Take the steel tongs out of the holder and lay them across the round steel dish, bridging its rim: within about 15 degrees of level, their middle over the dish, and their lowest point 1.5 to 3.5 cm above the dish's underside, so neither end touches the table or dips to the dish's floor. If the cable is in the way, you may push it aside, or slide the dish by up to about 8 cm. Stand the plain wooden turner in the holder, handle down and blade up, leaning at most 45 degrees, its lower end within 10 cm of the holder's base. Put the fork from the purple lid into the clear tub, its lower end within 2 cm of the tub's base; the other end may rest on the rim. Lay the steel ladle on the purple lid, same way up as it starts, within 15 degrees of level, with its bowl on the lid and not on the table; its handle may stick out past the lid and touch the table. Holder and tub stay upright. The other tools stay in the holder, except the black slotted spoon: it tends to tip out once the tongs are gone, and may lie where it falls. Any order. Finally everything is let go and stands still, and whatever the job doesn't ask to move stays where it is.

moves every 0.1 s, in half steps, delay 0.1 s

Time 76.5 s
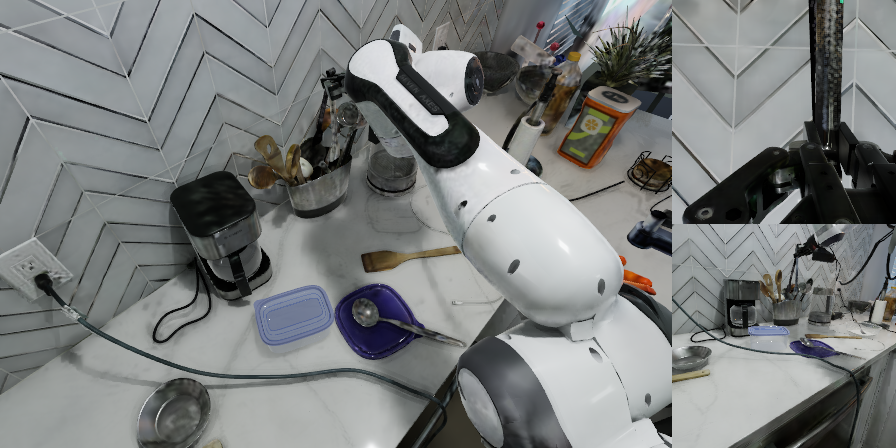C549 R494591437436533569428503431018e556587280

R518444444491502503490
R517476432478508493490
R520498422467512485490
R522510411460516479490
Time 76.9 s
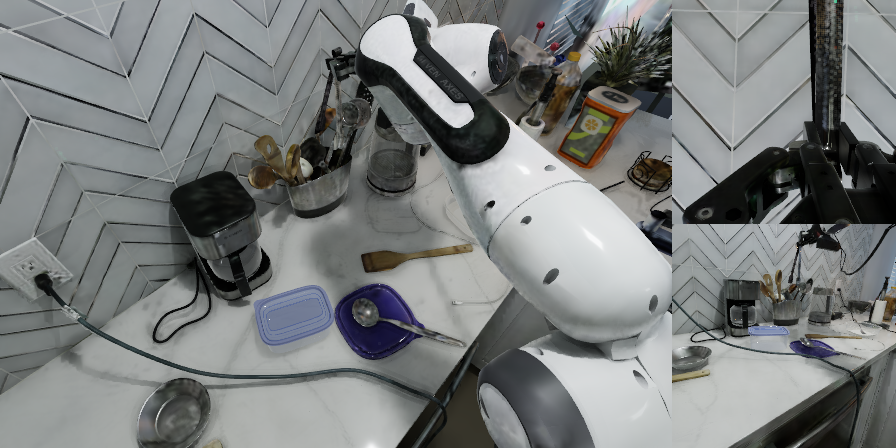C549 R496583430438538569427503432018e558582274

R526514403455518476490
R527514400455520476490
R529514406458520479490
R523510425467518485490
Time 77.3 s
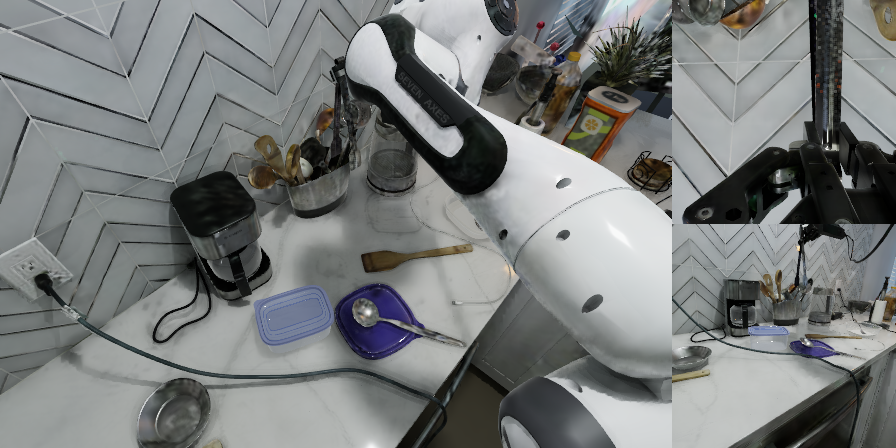C549 R500584418451560563422502437018e559578267

R519510437472516487490
R517512447474514488490
R511510455479514491490
R508504463482512492490
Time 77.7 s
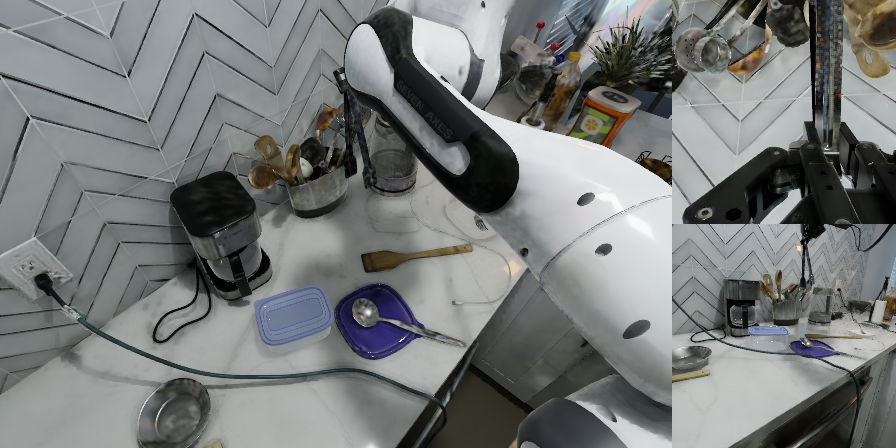C549 R503586410459571557419501441018e560576263

R503498469485512495490
R501494478489510498490
R499492481490510497490
R499492481490508495490
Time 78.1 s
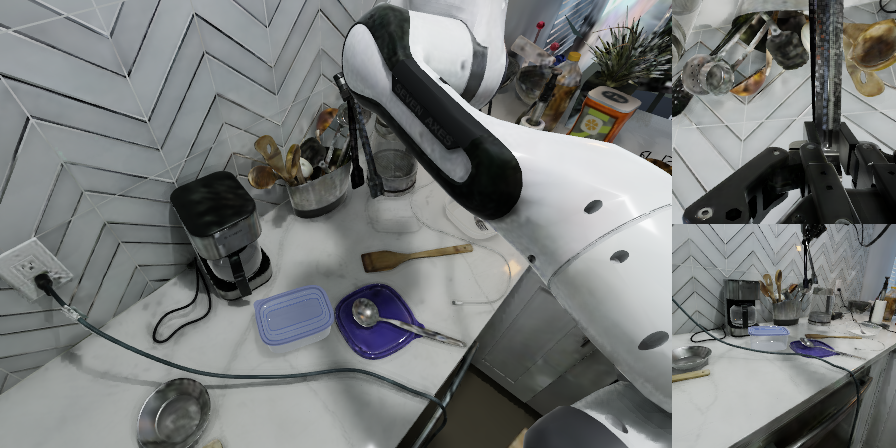C549 R504587406464576554418501443018e560575262

R501492478490508495490
R499490481490508497490
R498490488493508498490
R495490493496508500490
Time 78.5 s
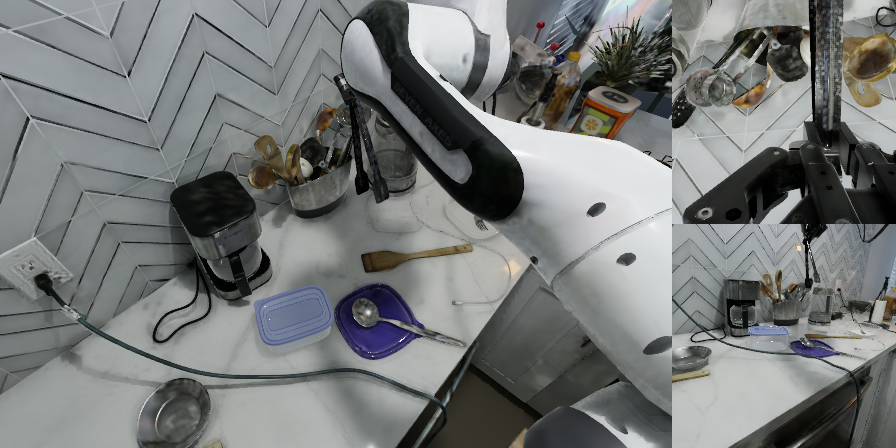C549 R505587404466579551417501444018e560575261

R495492498498508501490
R493492498498506501490
R493492498499506503490
R494492500
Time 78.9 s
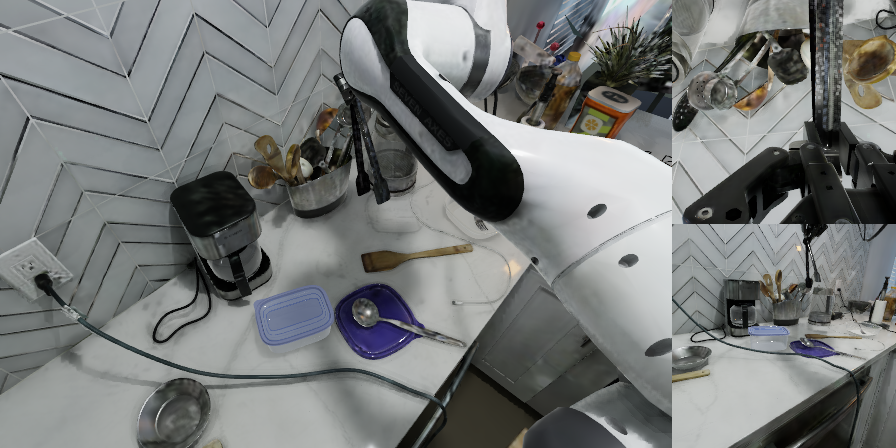C549 R505587403467579551416501445018e560575261

R496496501
hold
hold
hold
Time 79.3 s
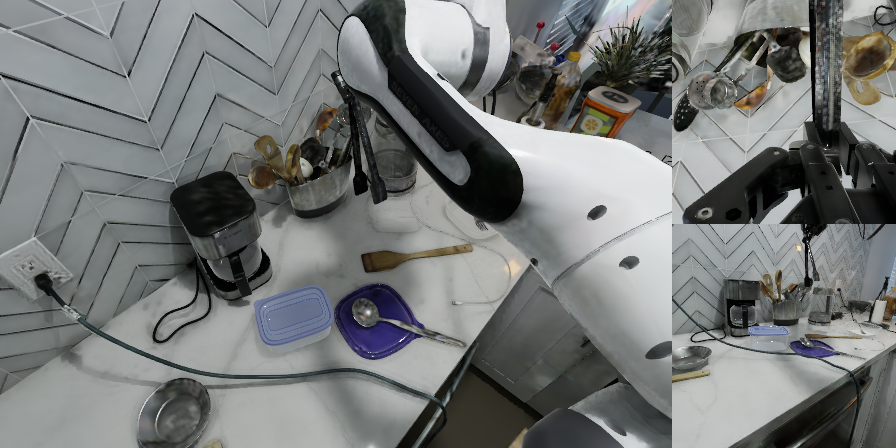C549 R504586403467579551415500447018e560575261

hold
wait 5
R481510490500494494490e496500500
R432540461497476482490e486498490
R362586410498452465490e475496479
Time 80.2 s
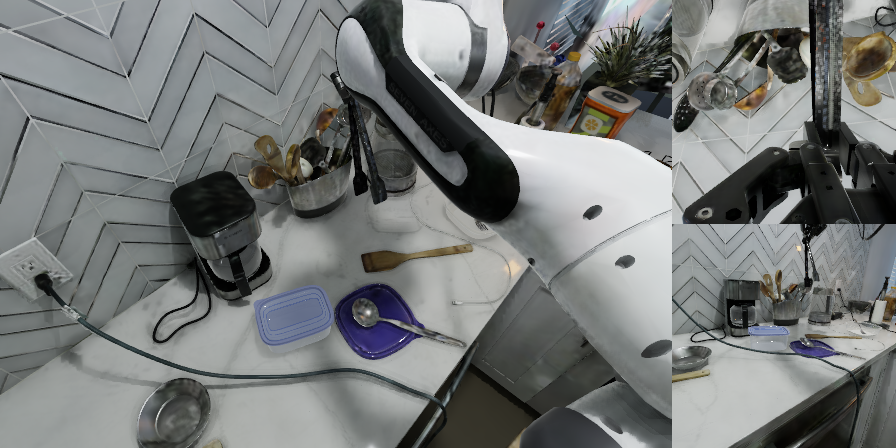C549 R502587402469581550416502445018e558575261

R292632349499420445490e465494462
R335612371500432455490e474492465
R317638316503412444490e475488450
R311660254507386427490e479484433
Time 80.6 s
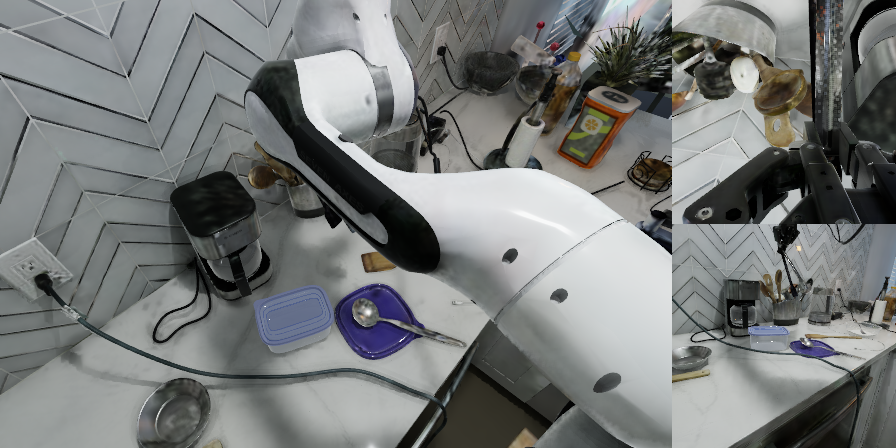C549 R472604383474588540442519421018e552576258

R362628295506406442490e491484441
R350644229509386433490e496480427
R425594310508416452490e511480445
R422616243513388438490e517476430
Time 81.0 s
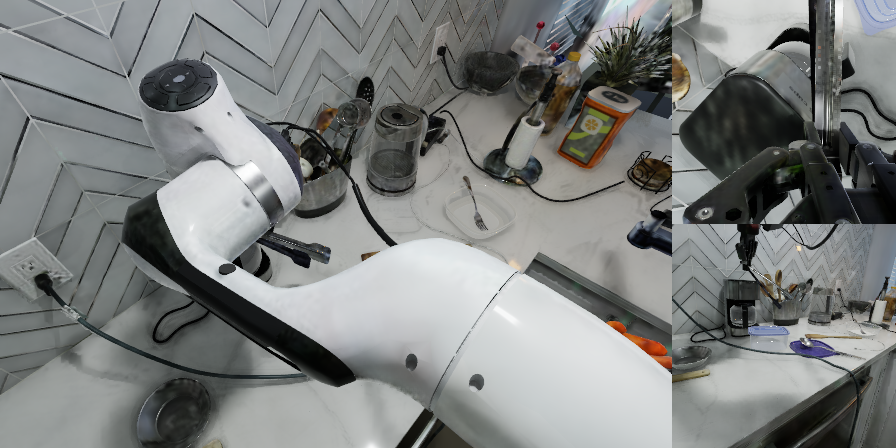C549 R444626348487593533497533406018e546575251

R462580311510416453490e525478446
R452604238518386438490e526478431
R480572309513414455490e528480449
R481590249521388441490e532480437
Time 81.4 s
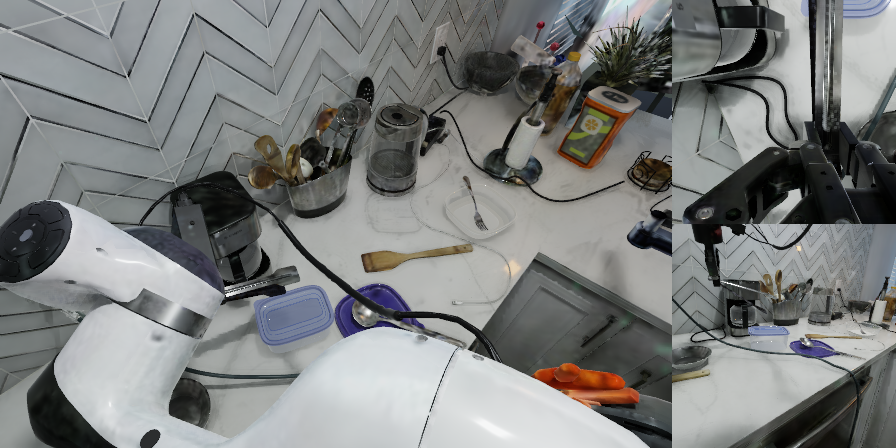C549 R432640315497593537549534420018e544574243

R497596215528370432490e539478432
R512574278523396447490e540480447
R526572271527392445490e544480447
R543560299529394447490e550480456
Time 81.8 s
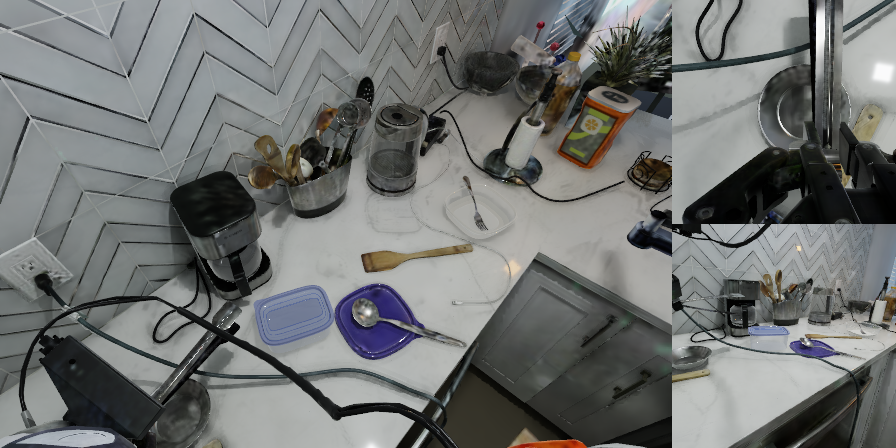C549 R426652277500587548590521463018e545573234

R551550321528400449490e552482462
R549538362522422462490e547484472
R544520424512452476490e544486486
R538506477506474487490
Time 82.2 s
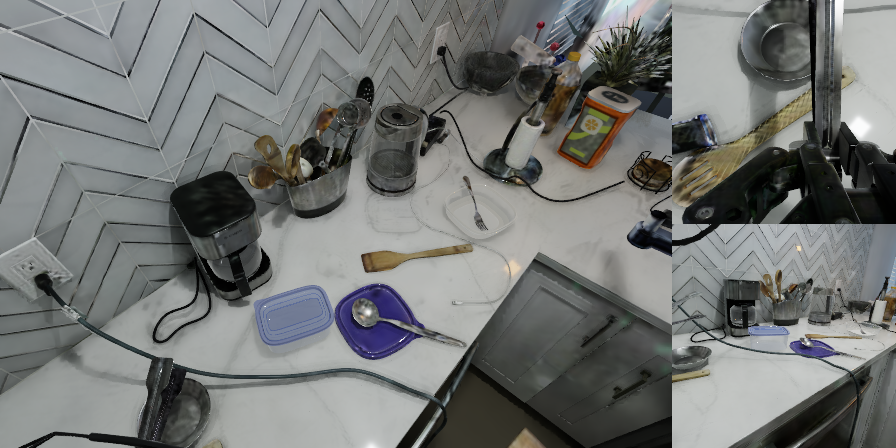C549 R429659254496581558600505501018e546572229

R533498503501484491490
R528498507500488494490
R527500503498490494490
R525502499499492496490
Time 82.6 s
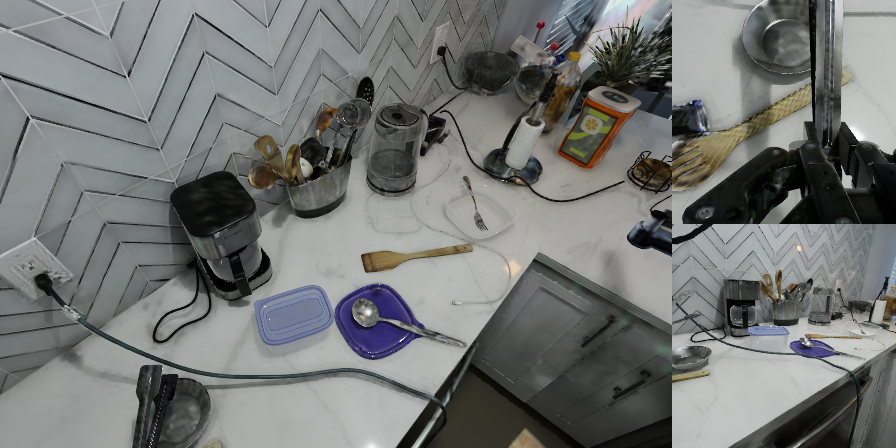C549 R430658253495580560600501507018e548572228

R523504498499494496490
R516504496
R507504495
R498504494
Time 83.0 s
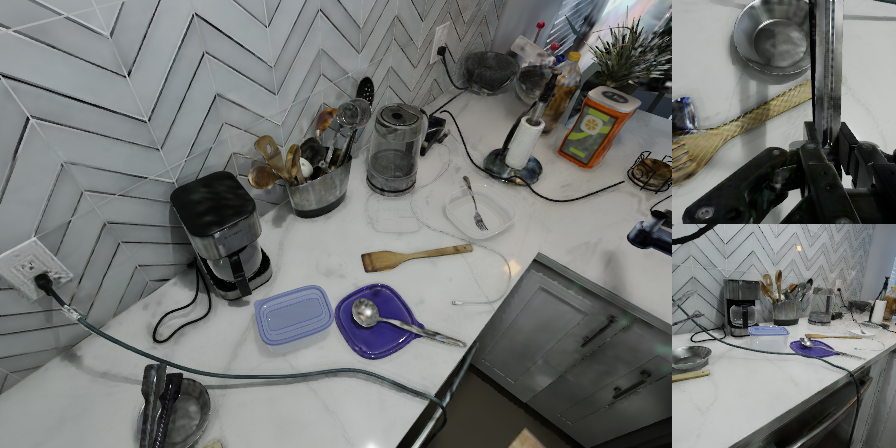C549 R434658253495580560600499509018e551571228

R494504496
R493504498
R496502500
R496502500
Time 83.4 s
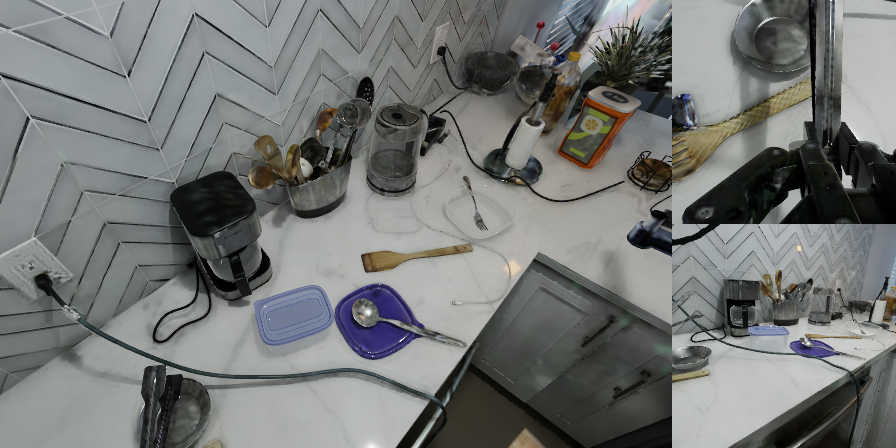C549 R433659253494580559599500510018e551571228

R497502499
R497502497
R497502497
R497502499
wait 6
R497498499
R497498499
R497504499500494500490
R498512501501488502490
R500526504501474502490
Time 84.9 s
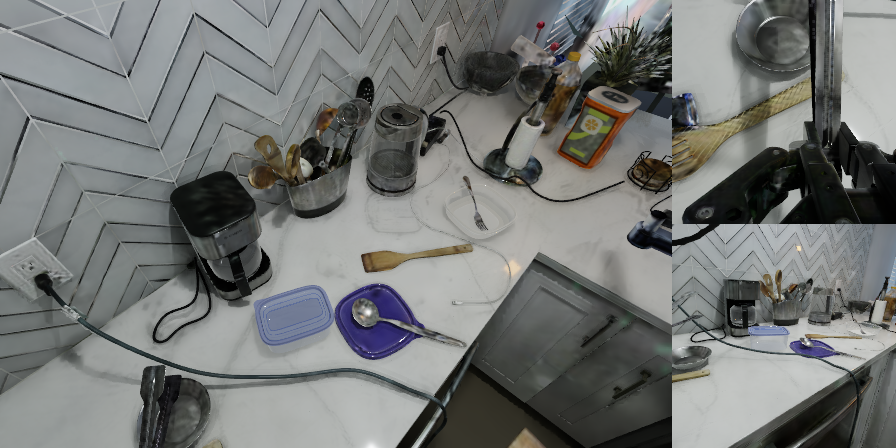C549 R432659253493581559599500511018e551571229

R506536511503462501490
R513542517506452500490
R522542520509448501490
R528540519509446501490
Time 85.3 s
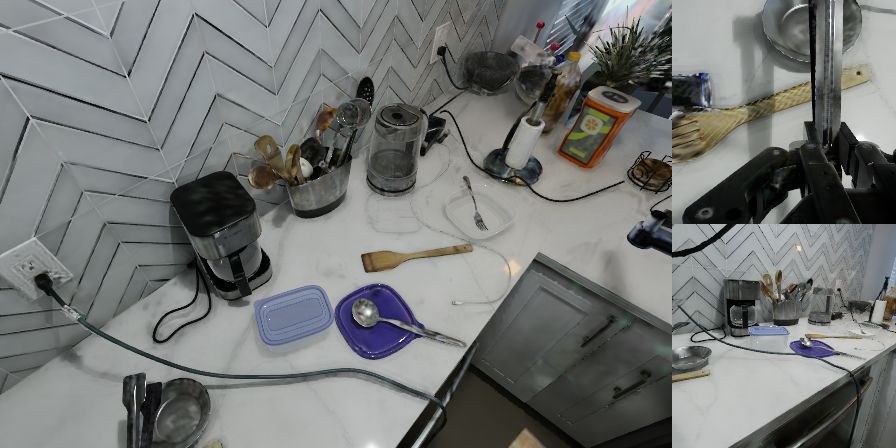C549 R429666253482581556595501530018e553570229

R532540516509444501490
R534540522507444502490
R533542526507446502490
R535542542507456502490
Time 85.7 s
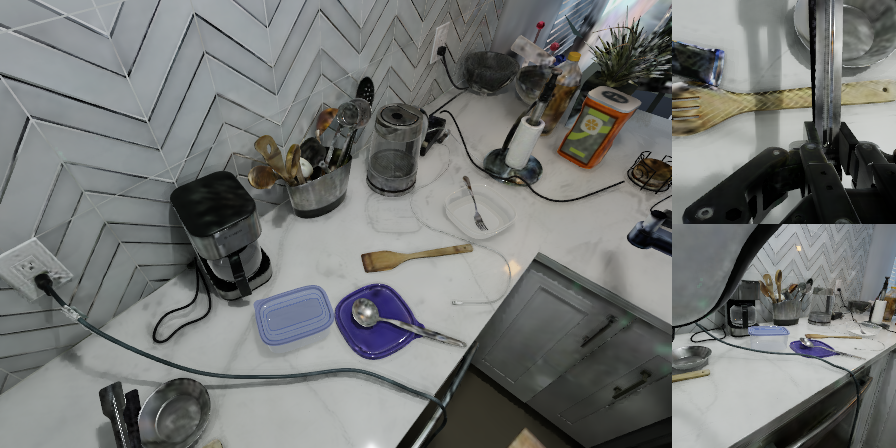C549 R430673256466579551584501554018e556569231

R535540555504464500490
R533536565504476500490
R530530570502484499490
R524526566502490499490
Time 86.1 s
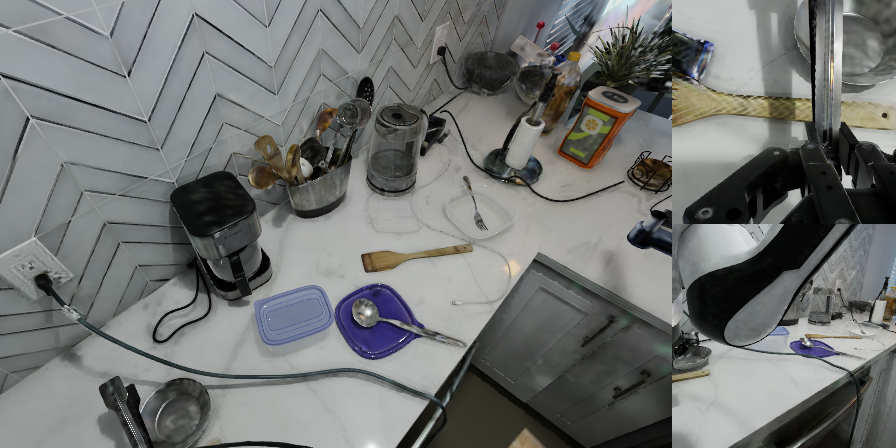C549 R432679267460578548577501563018e557569234

R522526558502492499490
R517524545502492499490
R515524535502492499490
R514522527502494499490
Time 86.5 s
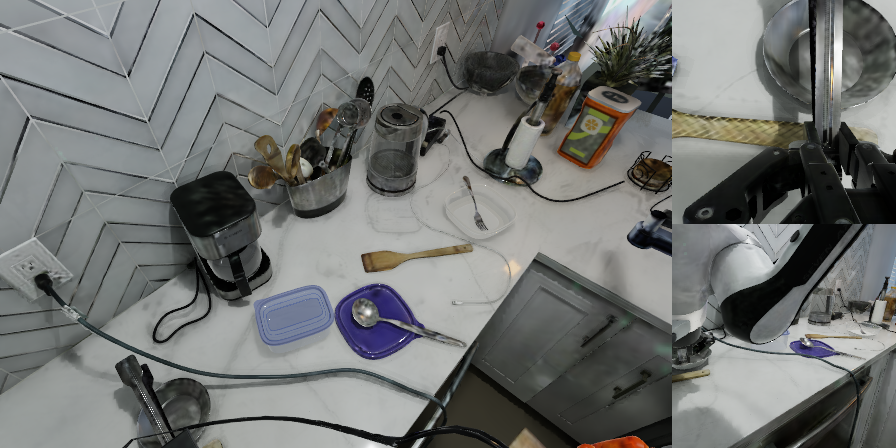C549 R434681275459578548577501564018e556570236

R512518521502494499490
R511516517
R509512512
R507514506
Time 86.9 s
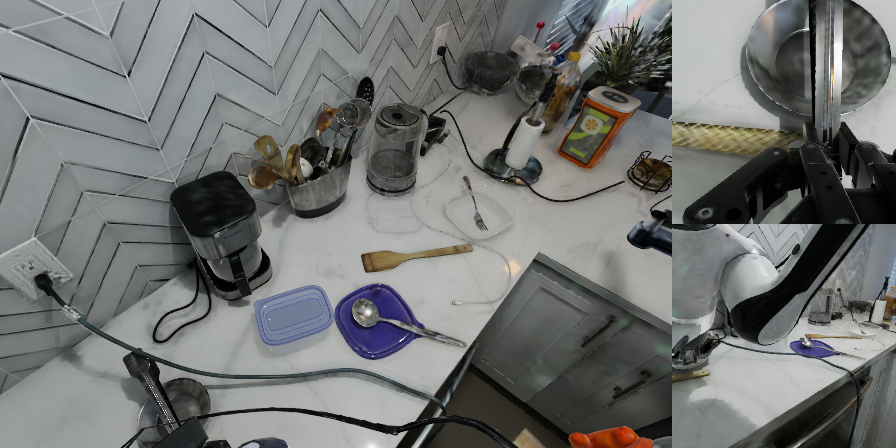C549 R435683279459578548576500565018e555570237

R505516502
R504520500
R504520500
R502516499
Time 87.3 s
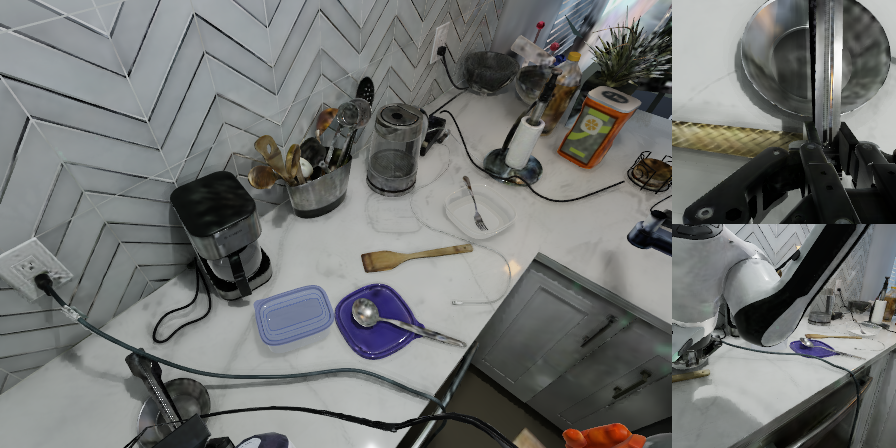C549 R435685280459578547575499566018e554570237

R502510499
R501504497
hold
hold
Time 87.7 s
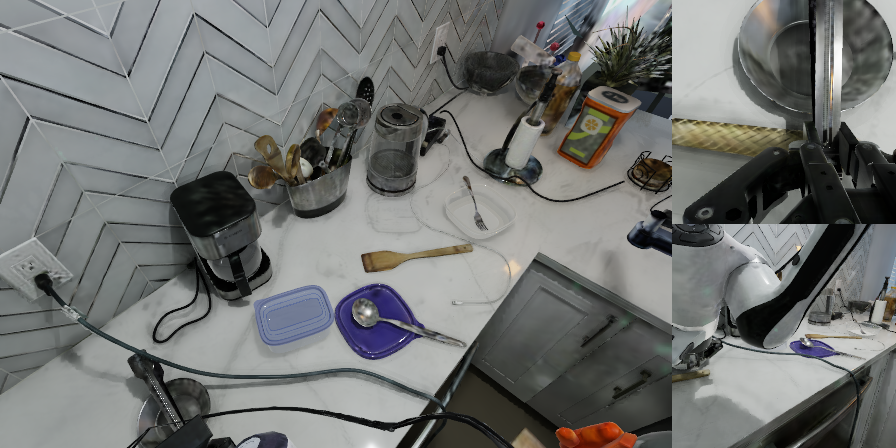C549 R435687280459578547575499566018e553571237

hold
hold
hold
R501504497
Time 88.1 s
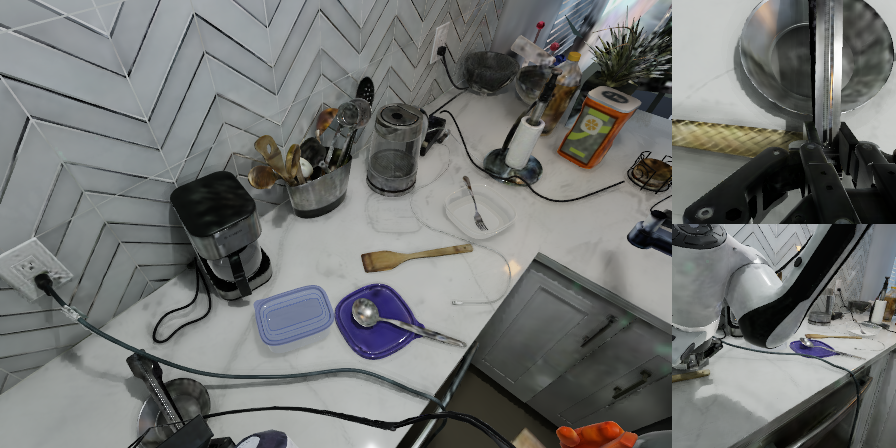C549 R435686280458577547575500566018e553571237

R503504497
R503502497
hold
hold
